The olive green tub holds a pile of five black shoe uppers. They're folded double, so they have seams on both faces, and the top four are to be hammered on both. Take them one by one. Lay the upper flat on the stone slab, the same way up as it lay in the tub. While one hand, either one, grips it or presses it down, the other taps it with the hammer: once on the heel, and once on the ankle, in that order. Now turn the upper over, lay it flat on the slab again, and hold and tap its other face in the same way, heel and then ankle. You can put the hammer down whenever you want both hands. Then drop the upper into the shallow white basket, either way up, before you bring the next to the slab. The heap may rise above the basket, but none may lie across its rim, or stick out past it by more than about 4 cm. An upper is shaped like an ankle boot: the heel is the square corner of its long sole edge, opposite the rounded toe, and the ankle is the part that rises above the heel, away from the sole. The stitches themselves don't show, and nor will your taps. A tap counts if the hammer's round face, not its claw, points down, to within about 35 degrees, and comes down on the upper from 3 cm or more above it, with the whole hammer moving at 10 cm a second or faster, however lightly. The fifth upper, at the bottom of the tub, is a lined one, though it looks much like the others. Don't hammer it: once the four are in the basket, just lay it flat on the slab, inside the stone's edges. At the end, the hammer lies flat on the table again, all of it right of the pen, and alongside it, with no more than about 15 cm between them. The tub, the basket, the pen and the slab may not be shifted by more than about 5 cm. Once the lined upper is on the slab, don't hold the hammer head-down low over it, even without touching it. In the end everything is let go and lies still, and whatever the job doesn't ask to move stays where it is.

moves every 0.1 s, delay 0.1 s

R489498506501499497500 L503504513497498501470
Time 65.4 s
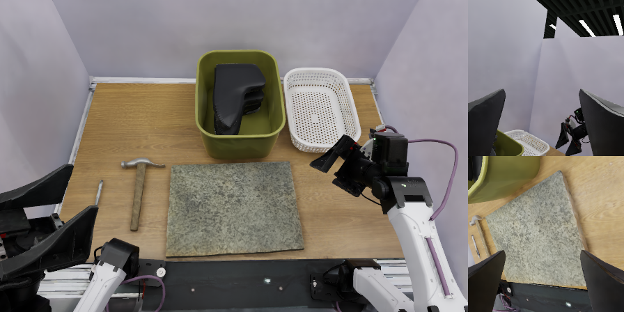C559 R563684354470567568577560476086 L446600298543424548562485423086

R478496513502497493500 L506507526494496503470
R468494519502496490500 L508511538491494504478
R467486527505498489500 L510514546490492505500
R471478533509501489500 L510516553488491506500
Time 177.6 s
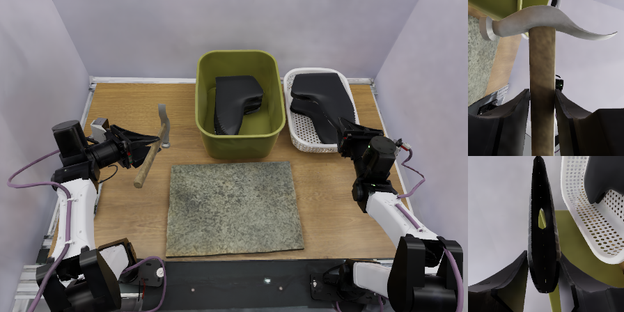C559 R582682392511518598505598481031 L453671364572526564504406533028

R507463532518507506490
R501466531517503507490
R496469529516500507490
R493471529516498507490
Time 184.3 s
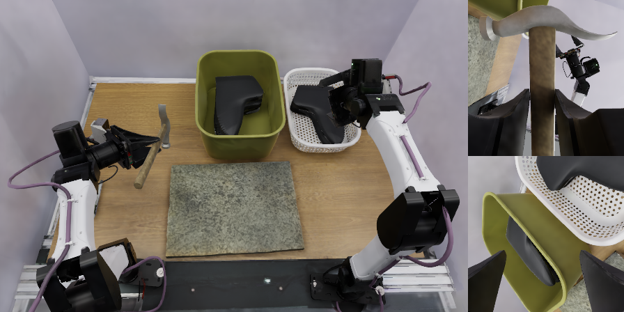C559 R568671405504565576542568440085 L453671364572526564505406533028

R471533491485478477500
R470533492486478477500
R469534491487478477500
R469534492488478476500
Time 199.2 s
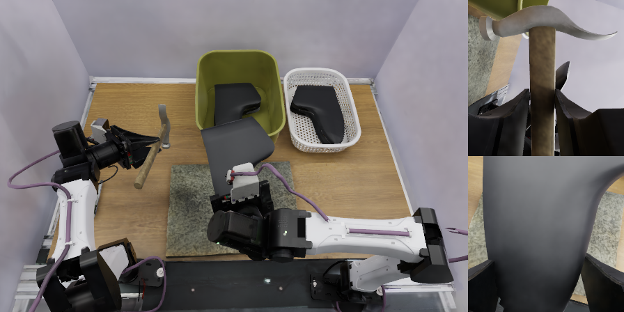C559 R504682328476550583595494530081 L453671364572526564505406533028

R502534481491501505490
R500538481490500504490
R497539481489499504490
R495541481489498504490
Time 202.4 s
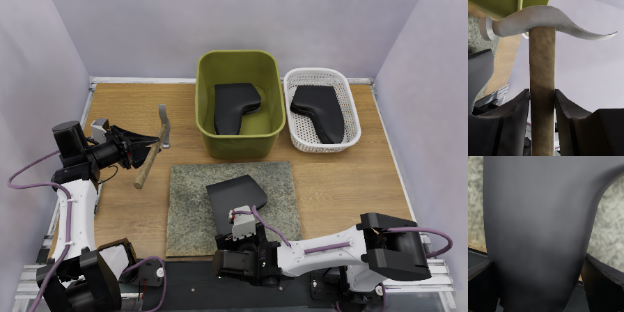C559 R505726315476569568595502532081 L453671364572526564505406533028

hold
hold
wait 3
R500499500500500500514
R500499500500500500506
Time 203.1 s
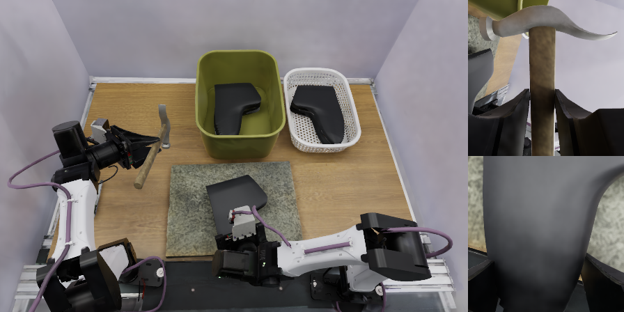C559 R505726315475569568595502532081 L453671364572526564505406533028

R500498500500500500506
hold
hold
hold
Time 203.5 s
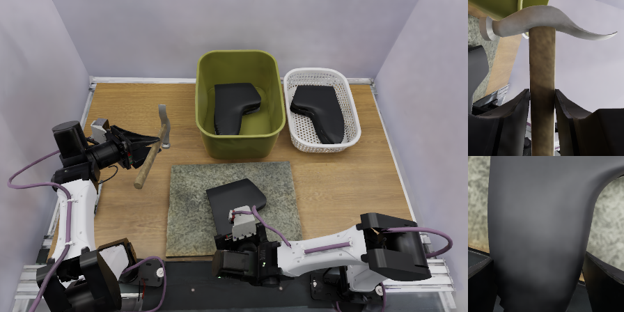C559 R505726315475569568595502532085 L453671364572526564505406533028

R505494489506495496500
R509490478511490491500
R513486470516486487500
R517484471518486485500
R517484481520488485500
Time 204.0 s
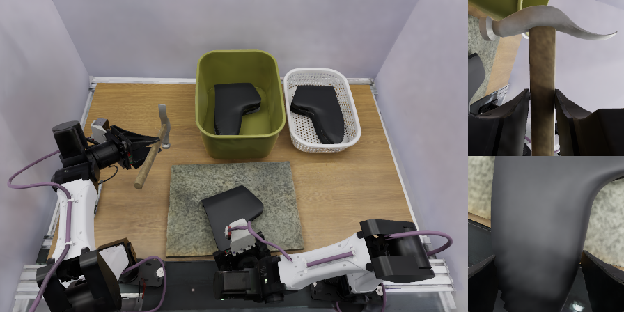C559 R506725306471566569589493544085 L453671364572526564505406533028

R517486487522489484500
R517490493523489482470
R516494495524488481470
R514496497524487480478
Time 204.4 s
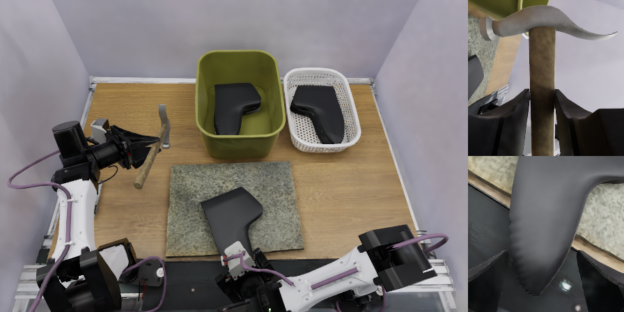C559 R508721298467558575580476554068 L453671364572526564505406533028

R513496498524486480500
R510495499524485480500
R508495499525485480500
R507495499525485480500
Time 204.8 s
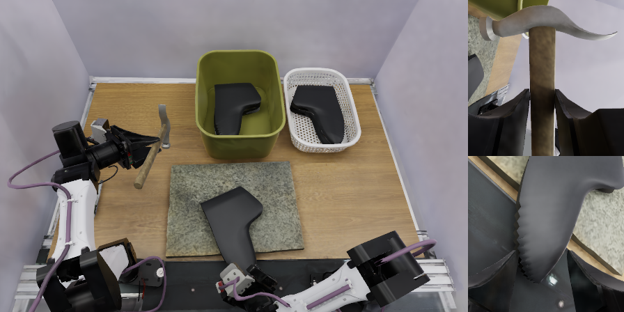C559 R510720294464549579567455559056 L453671364572526564505406533028

R507495499525484480500
R506495499525484480500
R505494500525484480500
R506497502526484479500
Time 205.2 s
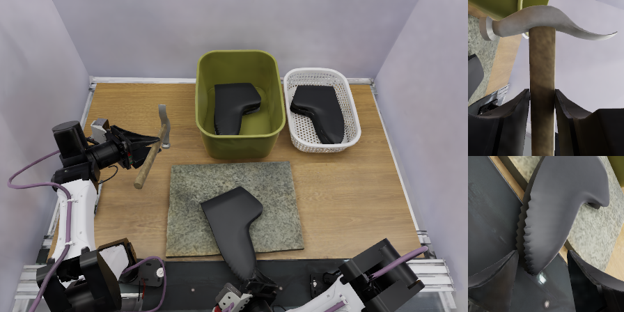C559 R511719291457541581550437559056 L453671364572526564505406533028

R507500503526484478500
R507502504527483479500
R506504505526483479500
R504505505526483480500
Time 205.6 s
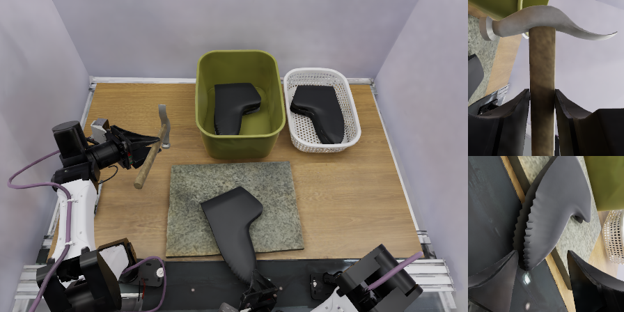C559 R511719289450533580529419551056 L453671364572526564505406533028

R502505505525484481500
R500504505523485483500
R499504505521486485500
R498502504519487487500
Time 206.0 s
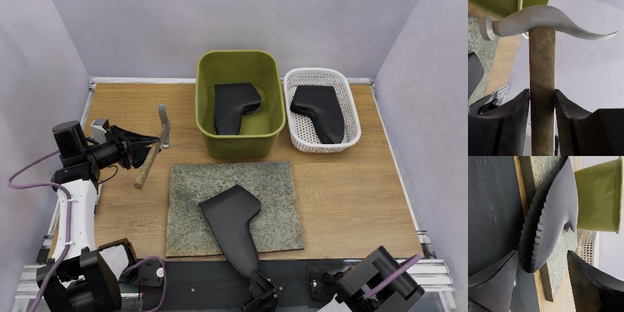C559 R512722290442527577506408538056 L453671364572526564505406533028

R497500503518487489500
R496498502517488490500
R496498501516488491500
R495496500512492494500
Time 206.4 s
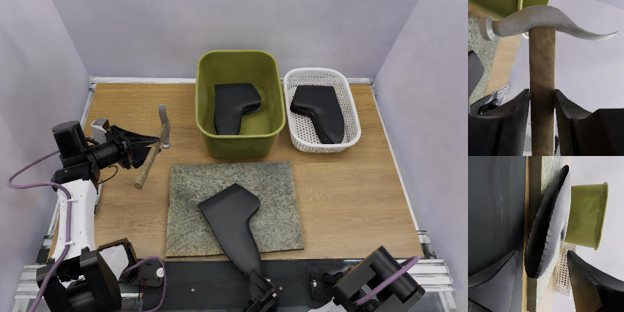C559 R513724291436524573489403523056 L453671364572526564505406533028

R497496500508495497500
R498498500505498498500
R502501503504500498500
R504503504504500498500
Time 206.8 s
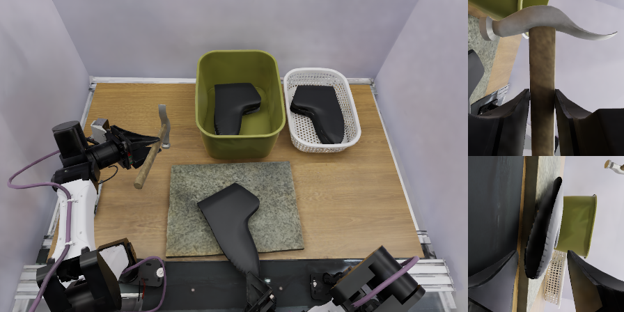C559 R510722290432522570487402517056 L453671364572526564505406533028

R505503505504500498500
R505503505504501498500
R504502504503501499500
R502500502
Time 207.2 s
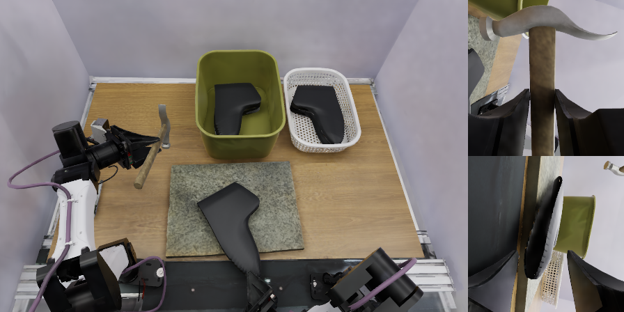C559 R511723291432521570485402515056 L453671364572526564505406533028

hold
hold
hold
hold
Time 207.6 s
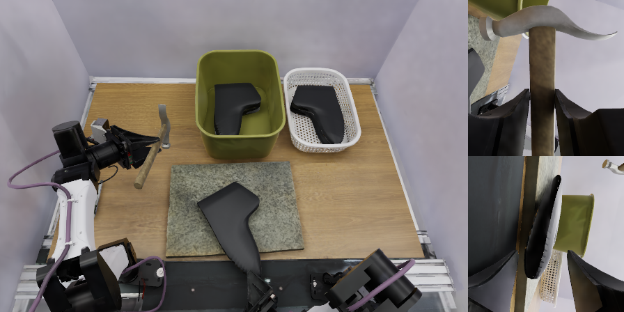C559 R511723291432520571485402514056 L453671364572526564505406533028

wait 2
R505501499500498500500
R509501499500496499500
R513501498499494500500
R512499496498493501500
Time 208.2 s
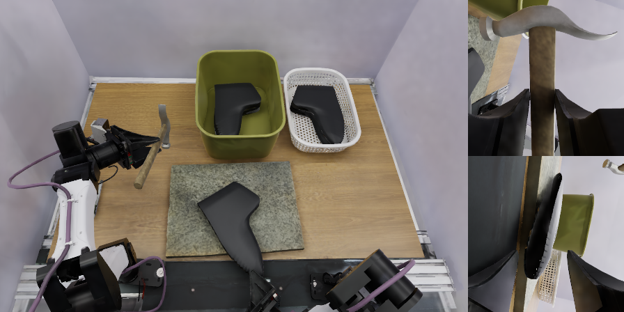C559 R514724292432520570483402512056 L453671364572526564505406533028

R510497494497492503500
R509497493497492503500
R510498494497492502500
R510497494497492502500
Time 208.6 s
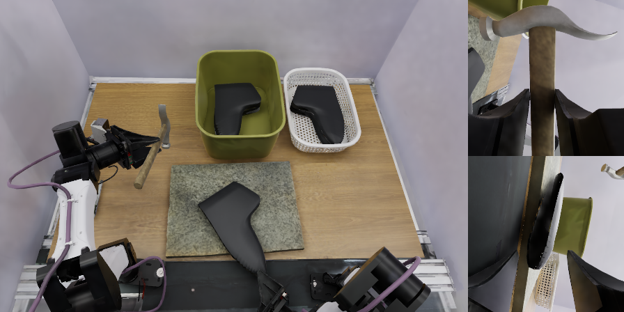C559 R519724291427520565481402509056 L453671364572526564505406533028

R505499494496494503500
R501502495496497503500
R496505497496500502500
R495508500497502501500
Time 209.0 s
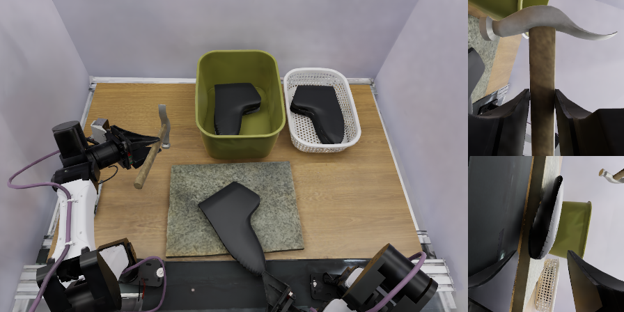C559 R521724291423520561482402509056 L453671364572526564505406533028

R493508503497505501500
R491507505497507502500
R488506510497509500500
R486505512497510499500
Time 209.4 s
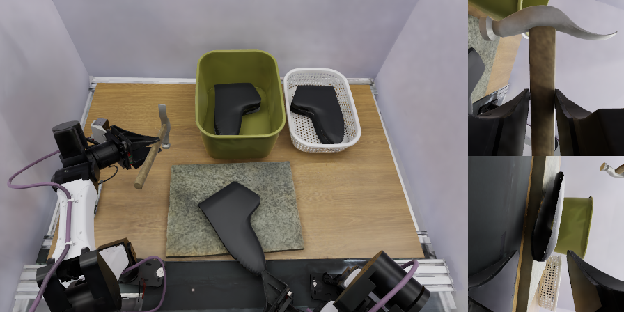C559 R521725292426518565485402510055 L453671364572526564505406533028

R485505514498511498500
R483505513498511497500
R482505512498510497500
R483504513498510497500
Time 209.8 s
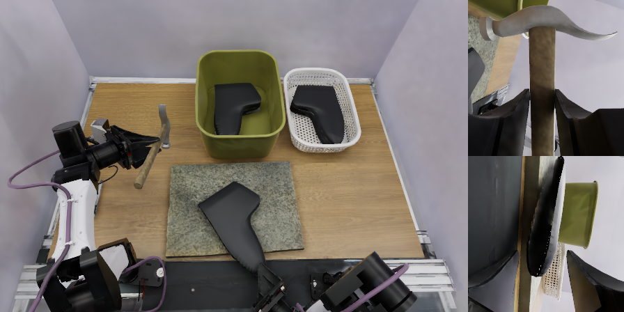C559 R518725297435517574488402513055 L453671364572526564505406533028

R485505512498508497500
R485504510497507497500
R487504507497504497500
R489504504497502497500
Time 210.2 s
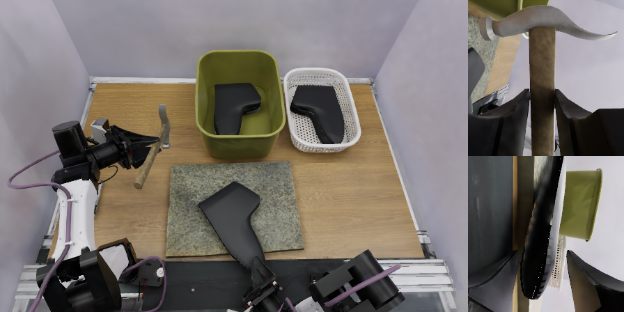C559 R515725302444517581490402514055 L453671364572526564505406533028

R491504501497500497500 L512503499
R492503499497499497500 L524506498499498500490
R491500498497499498460 L533509497499497500490
R491497498497499498460 L537510498500495499490
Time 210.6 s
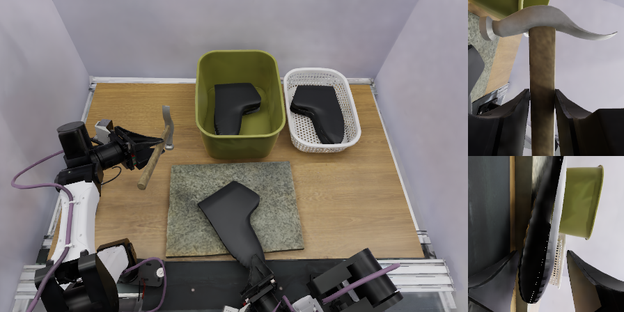C559 R515725303446518582489402514050 L457673363574526562505406534028

R491497498497499499460 L532507503501491499490
R491499497495498499466 L529507508501489499490
R491486497496498500467 L525505511502487500490
R491472497497498502467 L521502513504487499490
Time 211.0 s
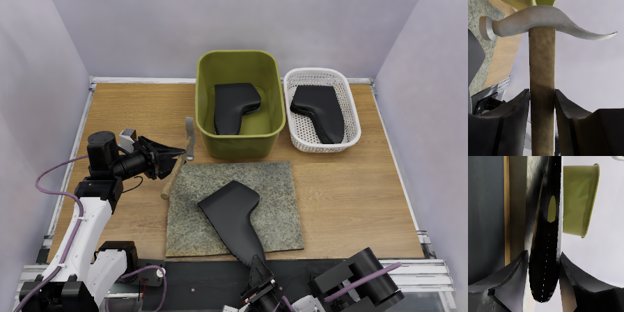C559 R515724303447516583488401511033 L471678358575529559506408538028

R491463497498498502490 L516499514505487499490
R494462507500502502469 L518498514506486499490
R498464518502507500469 L523496513506487498490
R502476529502512499470 L528496512507487498490
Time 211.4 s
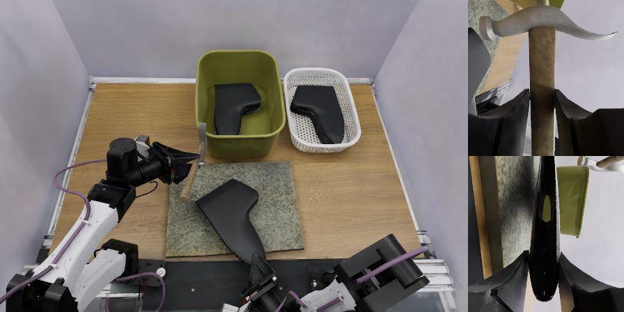C559 R514715304446515583493401513031 L480682357573532561506409541028

R504485535502515499490 L529496513507486497490
R504495535501515499490 L527496517507485496490
R503501533500515500490 L527494518508484495490
R500502522500510501490 L515488520509485495490
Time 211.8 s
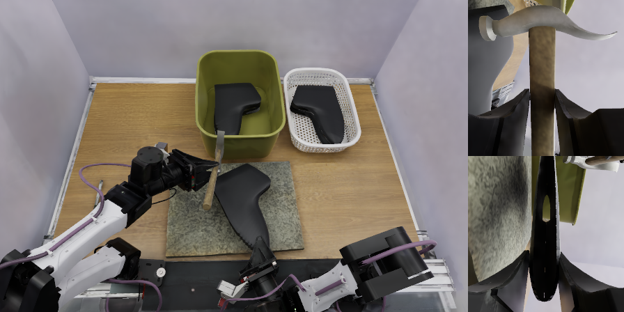C559 R517712314459514590492401512031 L492687355571536560509410543028

R497509513499506502490 L514483519510485494490
R493512506499503504490 L512480518510486492490
R493515505499503504490 L515480517510487492490
R494511505499503504490 L512479514509489492490
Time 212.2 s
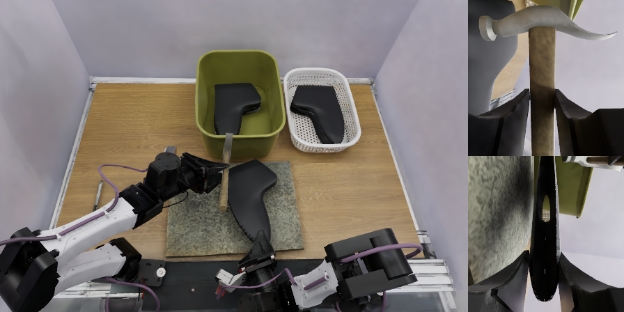C559 R518716319466514593491401512030 L498690355567537564509410543028

R495508503499502505490 L509478515509489492490
R494505502499501505490 L506474516510489491490
R495507501499501504490 L508473515510490491490
R496507502499501503490 L508474514509491491490
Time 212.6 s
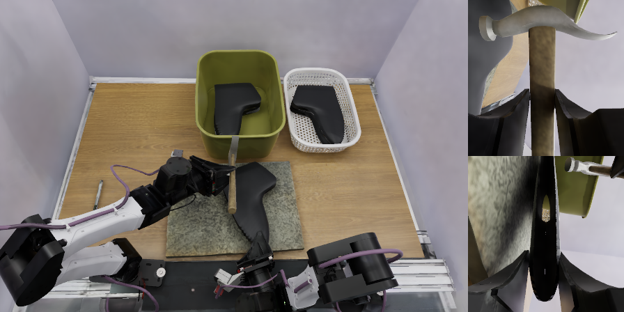C559 R518720319467514593492401512030 L502693355566538565509410543028

R497507502499501503490 L508473513509491491490
R496508501498500503490 L508471514509491490490
R496510501498500502490 L509470514510491490490
R495509501497499502490 L507468514510492490490
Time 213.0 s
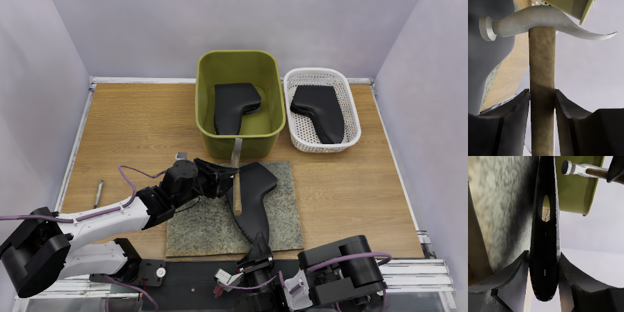C559 R518721319469512594493401511030 L504695355564539566509411544028

R494508501497499502490 L505466515510492490490
R493507501497498502490 L502464515510492489490
R493507501496498502490 L502463515510492489490
R493506501496498502490 L502464514510493490490
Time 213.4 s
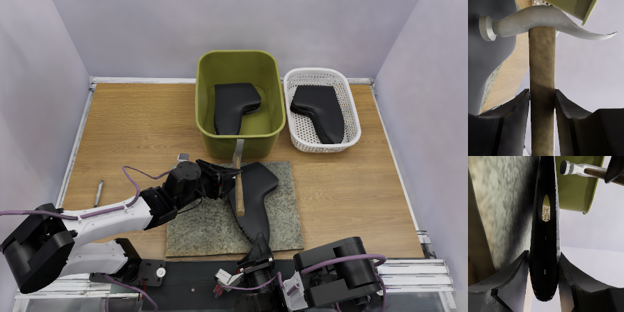C559 R518722319470511595493401510030 L505695355564539567509410544028

R493505501496497502490 L502465514510493490490
R493505501496497502490 L502466513509494491490
R493505501496497502490 L502469511508495491490
R494505500497497501490 L502474508507496493490
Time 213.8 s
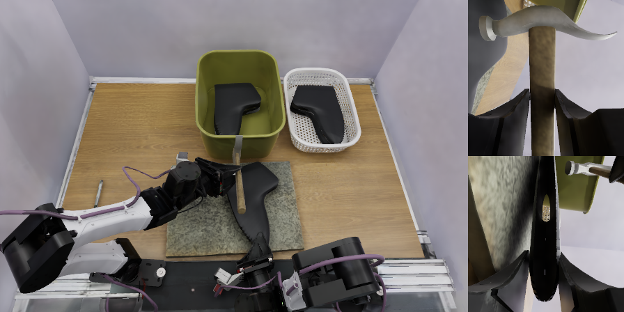C559 R518722320470511595494401510030 L505692357562534570504409541028

R495505499497497500490 L502481505505498494490
R495505499497497500490 L501489502503499497490
R495505499497497500490 L500496500
R496504499497498500490
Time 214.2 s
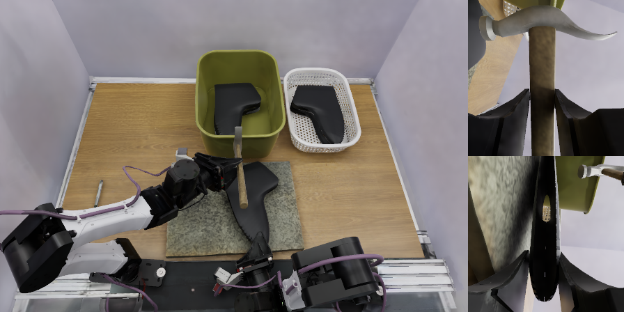C559 R518722320470511595494401510030 L506687359562527574498407536028

R496504499497498500490
R496504499498498501490 L500502498
R496503499498498501490 L500502498
R496502499 L500502499
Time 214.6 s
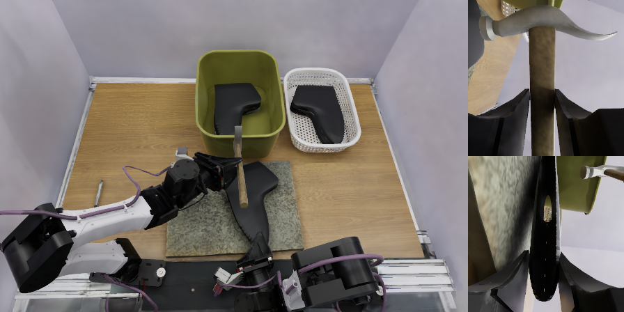C559 R518723320470512595494401511031 L506686359562526574497407535028

R496502499 L500502499
R497502499 L500502499
R497502499
R497502499 L500502499
R497502499
R497502499
R498501499
R498501499
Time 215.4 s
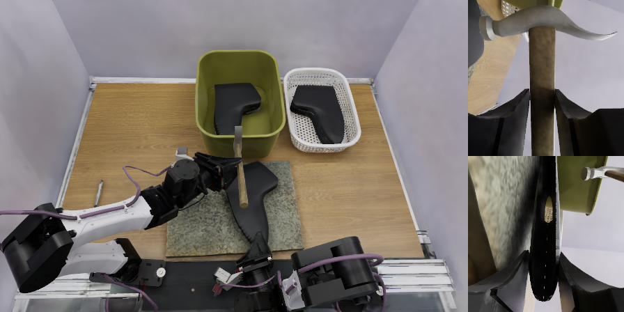C559 R518723320469512594495401511031 L506686359562526574497407535028

R499501499
hold
L495513499
L492524498
L488535498499499501490
L485546497
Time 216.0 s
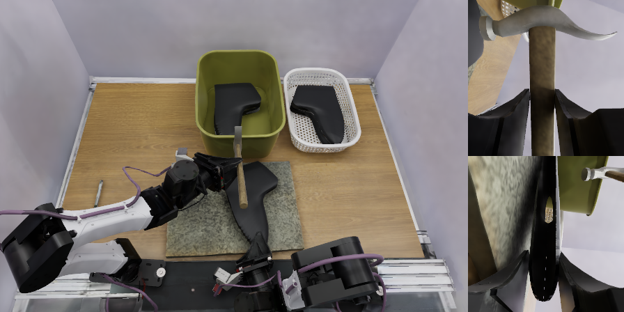C559 R517723320469513594495401512031 L506687358562526574497406535028

L485551497
L484550499
L483546499
L483541499502499498490
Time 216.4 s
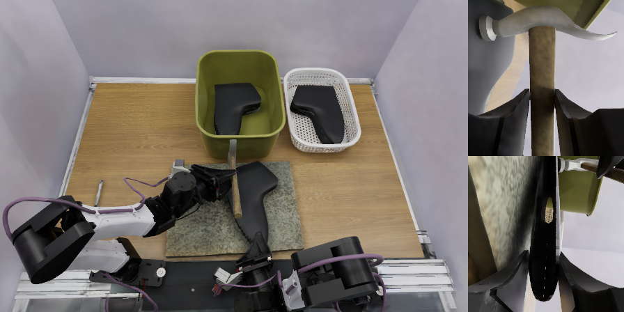C559 R517723320469513594495401512031 L502701357561528574498407537028

L490522497
L497505495498501503490
L503490493496501506490
L503489496496501506490
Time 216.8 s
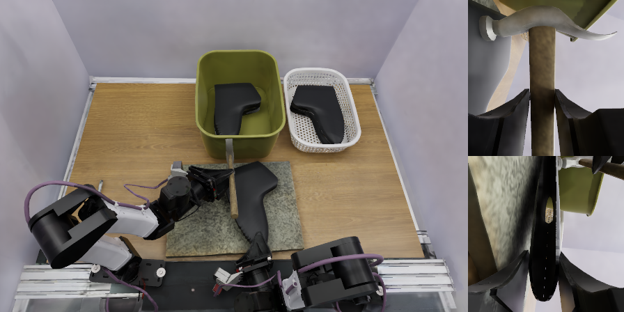C559 R517723320469513594495401512031 L501701358561522576493406533028

L515484500497502505490
L522487503497502505490
L519498503496502507490
L524496502497502506490
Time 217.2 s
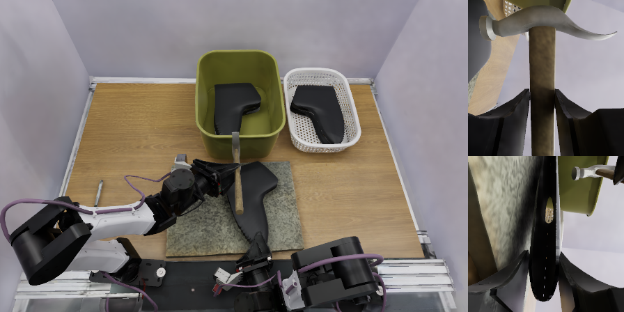C559 R517723320469513594495401512031 L506691358564521574493406532028

L526495504497502506490
L521500504497501506490
L525499504498503505490
L526501505499503504490
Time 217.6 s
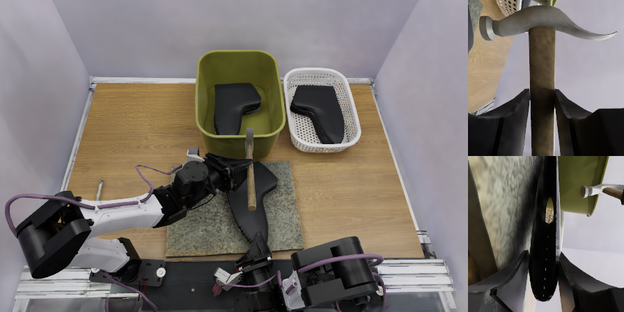C559 R517723320469513594495401512031 L514686358567522571496406533028

L532508505499504505490
L536512504500506504490
L528523502501505503490
L520530501501505502490
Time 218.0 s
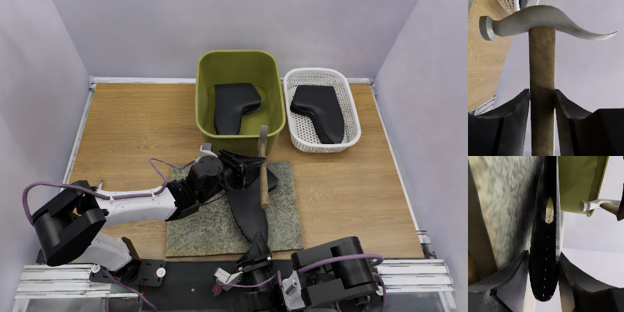C559 R517723320469513594495401512031 L523686359569525568500406534028

L508532500502503500490
L500532498503503499490
L492536496503502498490
L487543495
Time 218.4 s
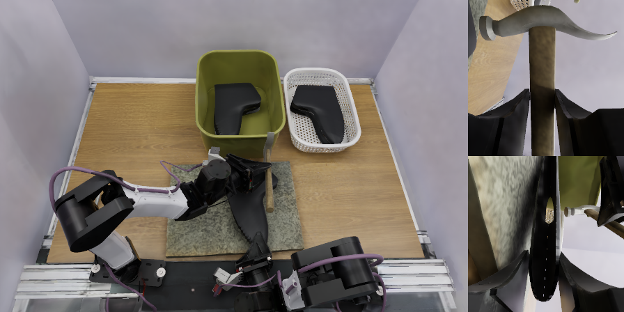C559 R517723320469513594495401512031 L526695359570526566502406534028

L484548496
L484546496
L489525497
L494509498498500505490
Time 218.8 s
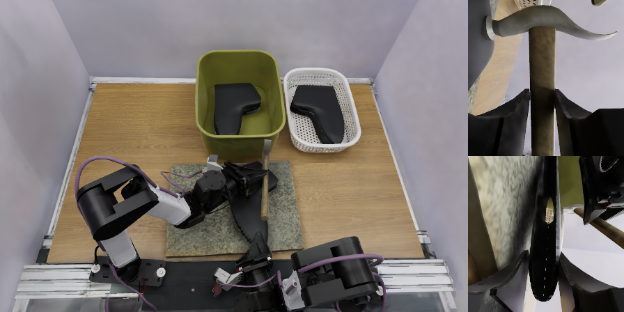C559 R517723320469513594495401512031 L525702358573518566497405530028

L498494498496500508490
L499493499496500508490
L496481502497500506490
L493474502498500505490
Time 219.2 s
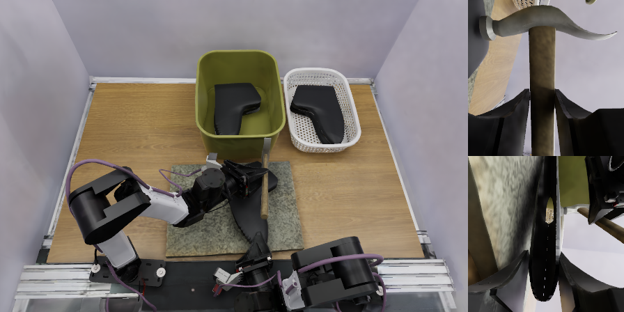C559 R517723320469513594495401512031 L525698358572521566498405531028

L489468501498501505490
R498482495498498505490 L480455502498502504490
R496464491497497510490 L473448504499503503490
R494453487494494517490 L464451505498503504490
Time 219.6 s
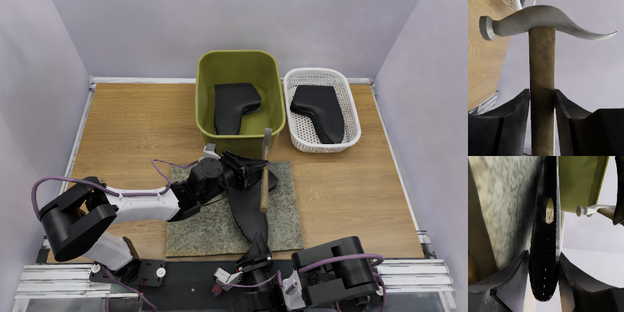C559 R517722320468514594495401513031 L523684358573520565499405531028

R494448485494494523490 L460457504497504505490
R502455491496498522490 L463470500496505507490
R511462500499502518490 L466481498495507508490
R517466506501507514490 L474492496494507508490
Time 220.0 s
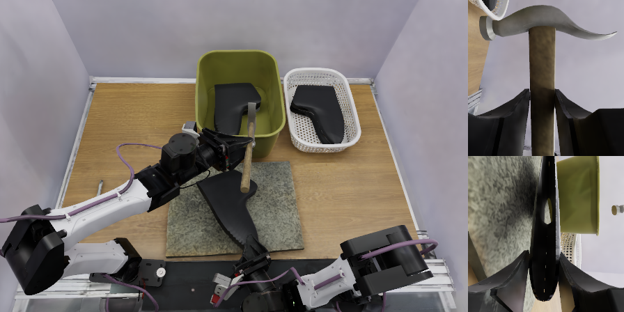C559 R509712314448519583513405530031 L510664361573517566496404528028

R516463509500507517490 L473495496494508507490
R514459512497507521490 L470492497495508506490
R518464514499510517490 L477494496496507504490
R519462519497511519490 L474492496498507503490
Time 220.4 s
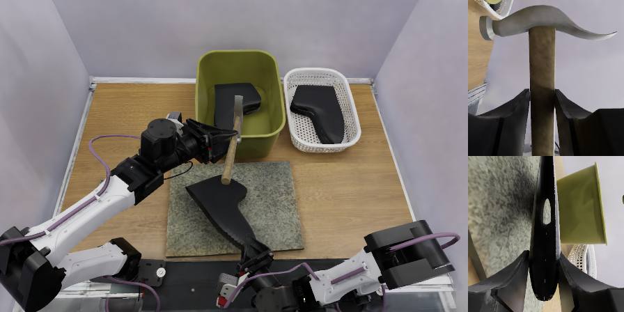C559 R507707312438519576522411540031 L501659362574522563501405532028

R520462524496512520490 L473492494498508502490
R522462529493511521490 L467496495498509502490
R523462530491510522490 L461496498498508502490
R523465530490509521490 L462499495498510502490
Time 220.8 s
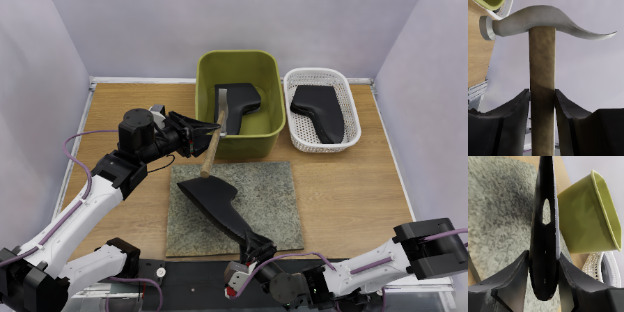C559 R506699314430515570535422552030 L490655364575522562501405532028

R522470529489507519490 L465503492497512501490
R522475529487506517490 L466505490497513501490
R522478528486506517490 L467507489497513501490
R521479526485505517490 L467506489497513500490
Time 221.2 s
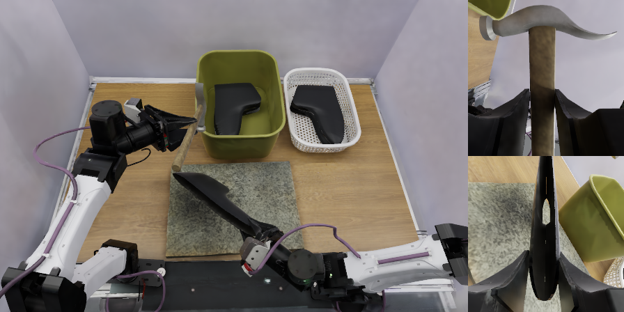C559 R508692318423512563545441567030 L476653366576522562502405531028

R520479524484505517490 L467506490496514500490
R518479523483505517490 L479509491494513499490
R517477523483505518490 L492511490493512498490
R515474522483505519490 L503513488492510497490
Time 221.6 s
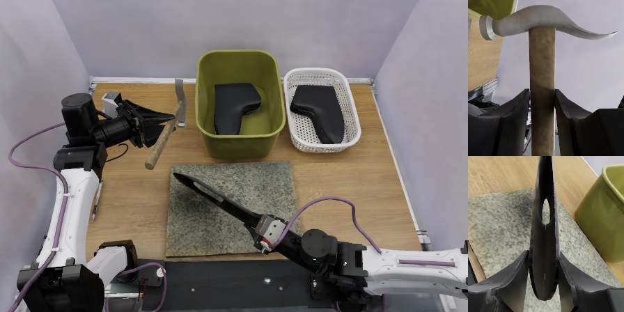C559 R510691321417515554546463581030 L465652367577521560505404527028

R514470522483504520490 L506511487492509497490
R513467522483504520490 L504511490492507497490
R511465522483504521490 L504511492491506497490
R510467521483504520490 L503510493492506497490
